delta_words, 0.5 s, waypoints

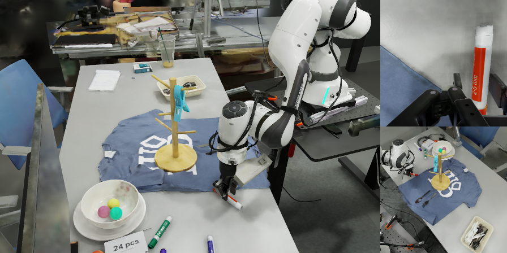R 127 870 824, 1 100 2, -74 2 -68, 38. Camera 892, 0 58 81, 100 0 0

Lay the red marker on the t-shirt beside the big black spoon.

R left 6 down 9 near 7 tipnear 1 cw 1 close 37
